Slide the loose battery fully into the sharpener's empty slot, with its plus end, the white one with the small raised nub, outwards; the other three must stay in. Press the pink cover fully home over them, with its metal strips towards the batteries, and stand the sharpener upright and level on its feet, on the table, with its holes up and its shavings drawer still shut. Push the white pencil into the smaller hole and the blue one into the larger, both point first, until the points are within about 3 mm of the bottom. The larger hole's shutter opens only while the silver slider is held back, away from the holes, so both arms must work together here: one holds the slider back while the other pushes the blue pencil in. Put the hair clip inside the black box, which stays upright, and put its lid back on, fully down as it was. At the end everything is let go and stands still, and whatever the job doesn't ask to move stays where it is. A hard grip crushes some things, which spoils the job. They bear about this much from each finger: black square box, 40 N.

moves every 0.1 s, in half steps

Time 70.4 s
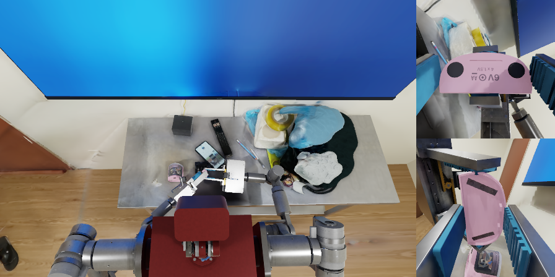C564 R503774338402482502507469595032e584770277 L502774338572503570533410470070e411771231

L500500500500500500506
hold
hold
hold
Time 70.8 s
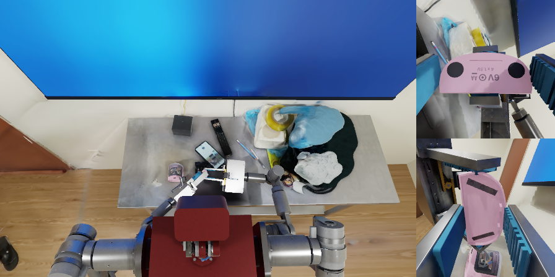C564 R503774338402482502507469595032e584770277 L502774338572503570533410470070e411771231

R500500500500500500517
R502500499500500500517
R500500500500500500506
hold
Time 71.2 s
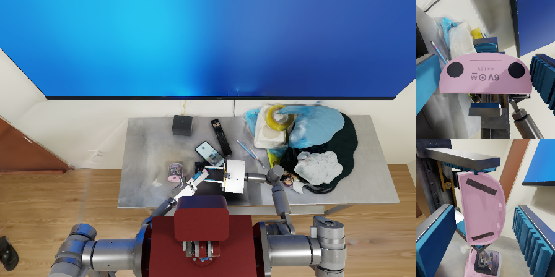C564 R503774338402482502507469595048e584770277 L502774338572503570533410470070e411771231

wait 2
R507502500
R512504499
R512502499
R512502499
R510502500
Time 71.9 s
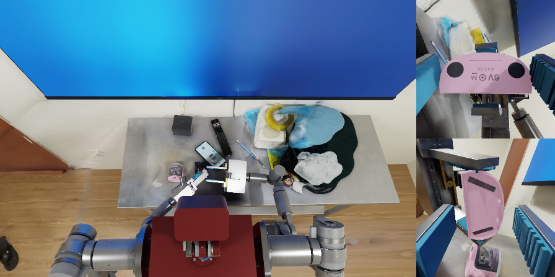C564 R505775338402482502507469595048e585770277 L502774338572503570533410470070e411771231

R510502500e520500501
R507502500e520500501
R507502500
R507502500
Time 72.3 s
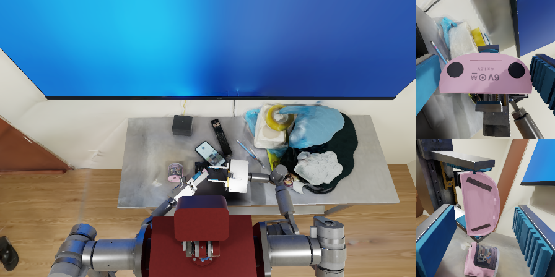C564 R507775339402481502508469595048e588770277 L502774338572503570533410470070e411771231

R507502500
R507502500
R507502500
R507502500
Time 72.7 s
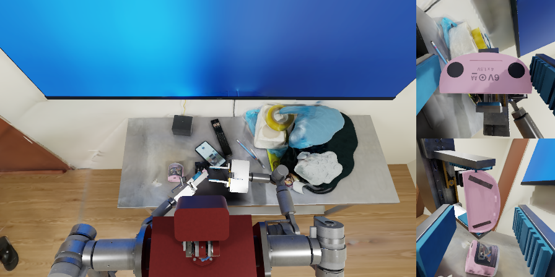C564 R508775338402482502507469595048e589770277 L502774338572503570533410470070e411771231

R507500500
R507500500e517500500
R506502501e518500502
R507504500
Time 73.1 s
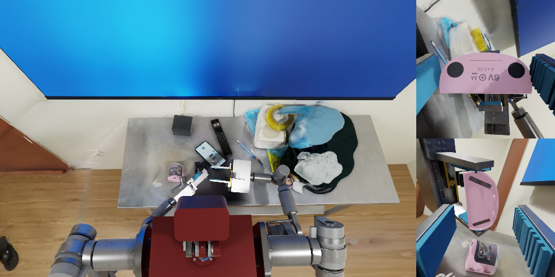C564 R510775339402481502508469595048e591770277 L502774338572503570533410470070e411771231

R504502499
hold
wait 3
R526480545517510493500e515494519
R579436628552526481500e545482554
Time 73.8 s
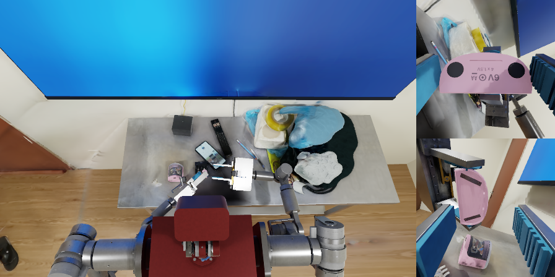C564 R515773346401486505511459590048e594770279 L502774338572503570533410470070e411771231

R593418642558530479500e550476565
R549454571528516491500e526486531
R511492512505504497500
hold
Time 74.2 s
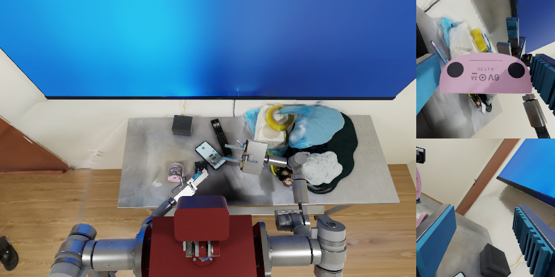C564 R524764360401490513517441579048e599767286 L502774338572503570533410470070e411771231

hold
hold
hold
L503502501501502502500e498502504
L511510502503504508500e499504513
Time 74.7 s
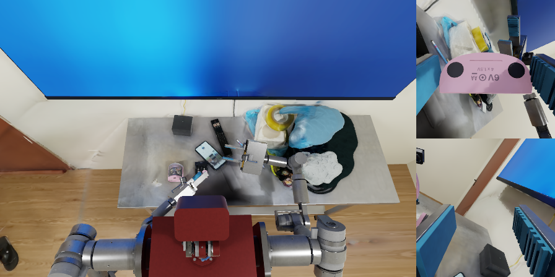C564 R524763360401490513517441579048e599767286 L503775338572504569534411469070e411772232

L522522504505506514500e505506521
L532532504506510520500e507508532
L541540506508514526500e507510541
L548548503512518531500e509510552
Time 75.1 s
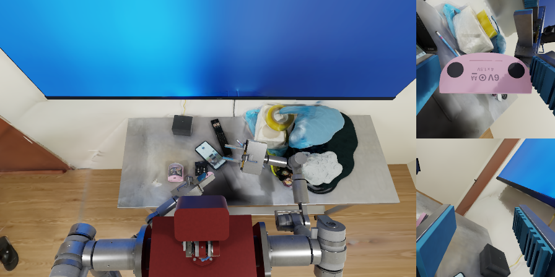C564 R524763360401490514517441579048e599767286 L510783339577513563546420461070e412773239

L553552502514524534500e511508558
L553556500516528537500e512506567
L554558497517530539500e513504571
L550560495520534542500e514500573
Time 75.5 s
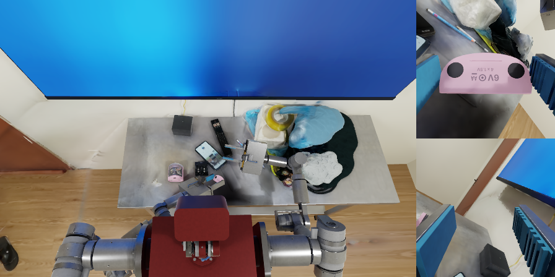C564 R524763360401490514517441579048e599767286 L521796338582530548556442441070e414774253

L545560491521538541500e513496576
L535558488523540540500e512492577
L527556486523542540500e513488576
L518550488524544539500e515484575
